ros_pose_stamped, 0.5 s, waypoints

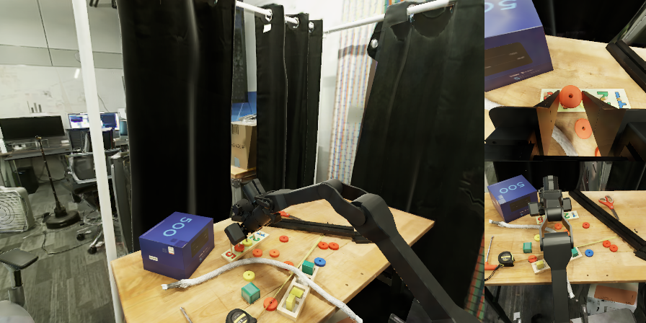R 620 -27 77, 69 3 -72, 5 -100 0, 33. Camera 51 474 541, 71 -65 -25, -68 -73 -3
pose: {position: {x: 0.6197, y: -0.0267, z: 0.0771}, orientation: {x: -0.928, y: -0.023, z: -0.373, w: 0.008}}
gripper: {position: 0.0329}

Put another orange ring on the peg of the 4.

pose: {position: {x: 0.6194, y: -0.0250, z: 0.0711}, orientation: {x: -0.927, y: -0.032, z: -0.372, w: 0.011}}
gripper: {position: 0.0259}
